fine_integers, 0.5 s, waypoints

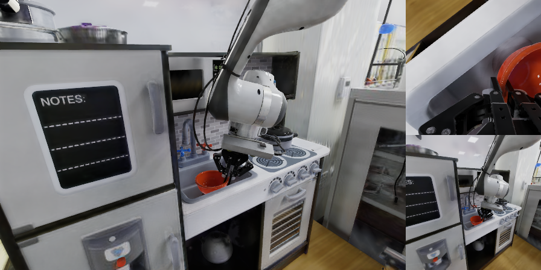R 584 -17 -25, 16 21 -97, 60 76 26, 9. Camera 155 340 325, 80 -51 -32, -55 -83 -4
58413,-1698,-2467,9992,28678,3818,870

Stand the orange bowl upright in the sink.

58193,-1713,-2339,10072,28636,3708,2596
